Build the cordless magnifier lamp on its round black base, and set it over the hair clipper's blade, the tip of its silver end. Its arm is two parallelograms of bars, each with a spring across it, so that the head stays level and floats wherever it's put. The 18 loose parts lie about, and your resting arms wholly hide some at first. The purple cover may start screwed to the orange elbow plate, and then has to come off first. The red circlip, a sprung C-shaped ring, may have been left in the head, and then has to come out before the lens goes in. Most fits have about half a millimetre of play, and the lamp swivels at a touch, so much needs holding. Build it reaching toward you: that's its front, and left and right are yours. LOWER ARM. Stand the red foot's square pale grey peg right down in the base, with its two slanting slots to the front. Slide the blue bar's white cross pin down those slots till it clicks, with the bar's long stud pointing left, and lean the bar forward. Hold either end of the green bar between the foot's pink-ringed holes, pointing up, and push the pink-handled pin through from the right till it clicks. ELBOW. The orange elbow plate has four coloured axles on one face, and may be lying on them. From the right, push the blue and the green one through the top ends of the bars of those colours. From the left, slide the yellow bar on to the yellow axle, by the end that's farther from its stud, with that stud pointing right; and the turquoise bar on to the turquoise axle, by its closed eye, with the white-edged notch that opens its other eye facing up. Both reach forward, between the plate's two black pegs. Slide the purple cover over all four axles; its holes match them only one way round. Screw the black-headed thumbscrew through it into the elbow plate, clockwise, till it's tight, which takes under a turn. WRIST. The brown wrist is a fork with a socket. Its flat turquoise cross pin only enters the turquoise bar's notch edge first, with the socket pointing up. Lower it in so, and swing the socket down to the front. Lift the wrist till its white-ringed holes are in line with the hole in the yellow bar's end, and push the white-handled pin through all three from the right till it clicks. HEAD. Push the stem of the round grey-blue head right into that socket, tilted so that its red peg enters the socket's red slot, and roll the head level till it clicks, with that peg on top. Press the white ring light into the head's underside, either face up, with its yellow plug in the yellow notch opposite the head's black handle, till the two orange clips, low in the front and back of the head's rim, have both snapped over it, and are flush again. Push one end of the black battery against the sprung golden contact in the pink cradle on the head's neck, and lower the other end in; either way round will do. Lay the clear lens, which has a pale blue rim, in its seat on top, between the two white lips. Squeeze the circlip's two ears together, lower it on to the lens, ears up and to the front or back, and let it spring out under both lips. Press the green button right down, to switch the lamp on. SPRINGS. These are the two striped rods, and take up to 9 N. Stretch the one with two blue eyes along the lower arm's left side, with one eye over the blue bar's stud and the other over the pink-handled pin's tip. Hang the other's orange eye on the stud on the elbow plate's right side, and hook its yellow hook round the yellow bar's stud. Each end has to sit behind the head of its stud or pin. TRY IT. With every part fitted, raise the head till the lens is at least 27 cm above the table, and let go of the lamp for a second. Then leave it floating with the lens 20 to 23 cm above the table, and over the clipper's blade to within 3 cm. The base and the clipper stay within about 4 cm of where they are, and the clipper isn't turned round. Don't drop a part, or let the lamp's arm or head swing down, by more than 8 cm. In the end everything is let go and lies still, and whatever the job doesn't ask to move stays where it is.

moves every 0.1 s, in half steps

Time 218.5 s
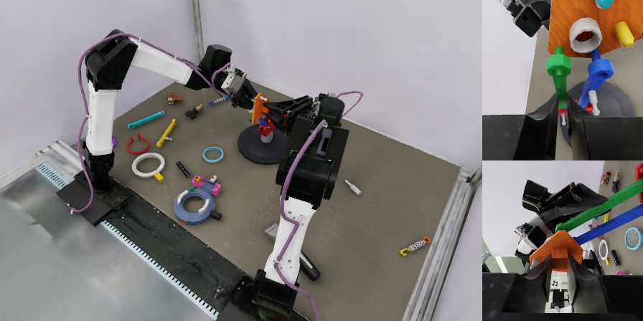C547 R515639431435501576501600499021 L513649447586517451451556433011

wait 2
R497502504498500502490
R495502505495500503490
R495502505495500505490
R493502505495500505490
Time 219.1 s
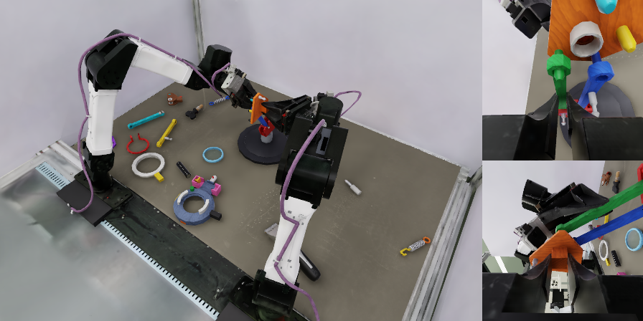C547 R514639432435501576501600499021 L513649447586517451451556433011

R493502505500500502490
R491502504505500497490
R489500504504498499490
R485500505500498500490
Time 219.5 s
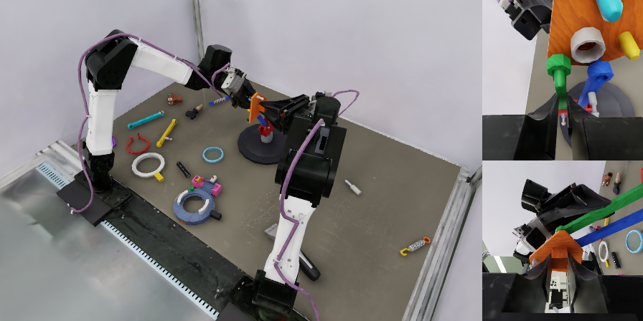C547 R513639433435501576501600500021 L513649447586517451451556433011

R483500505497496504490
R485500501
R488500500
R490500498
R490500498
R490500498
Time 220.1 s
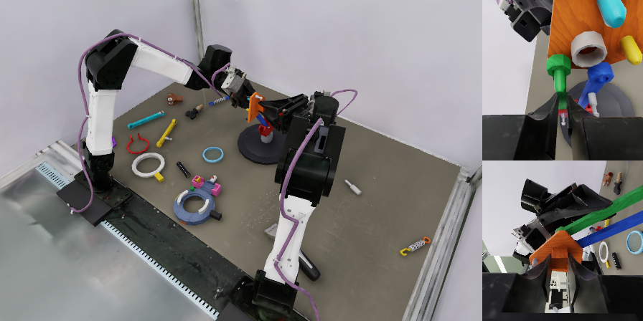C547 R512639433434500575501600500021 L513649447586517451451556433011

R490500498
R490500498
R490500498
R492500498
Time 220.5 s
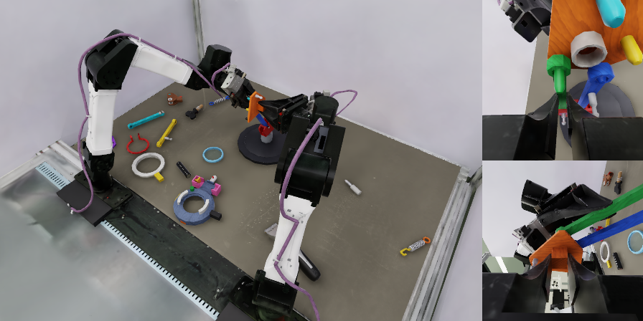C547 R512639433435500576500600499021 L513649447586517451451556433011

R492500498
R493500496
R493500496
R493502496
R495500497
R495500497
R495500497
R495500497
R495500497
R495500497
R495500497
R496500497
R496502497
R496502497
R496502497
R496500497 L500500498502500498516
R496500497 L500500498502500498516
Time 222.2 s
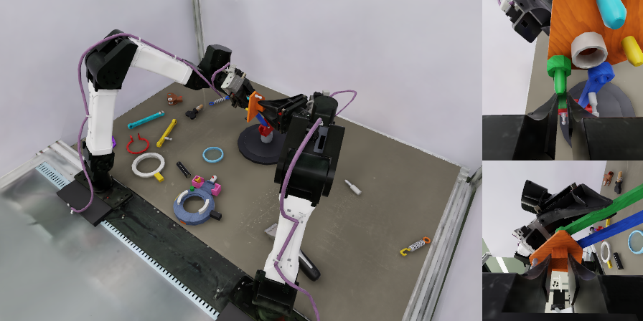C547 R511639433434501575500600499021 L513649447586517451451557433018

R496500497 L500500498502500498515
R513498498
R513498498 L497502505
R511498498 L497504505
R511498498 L497504505
R511498498 L497504505
R511498498 L497502504
R511498498 L497502504
R508498500 L497502504
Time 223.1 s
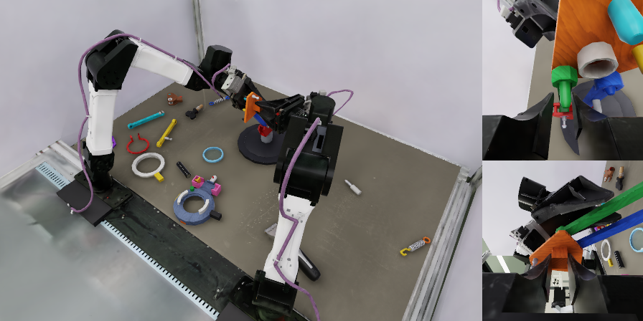C547 R510640433433501574500600498021 L514649446586516451451557434026

R508498500 L497500504
R506498499
R506498501
R504498501
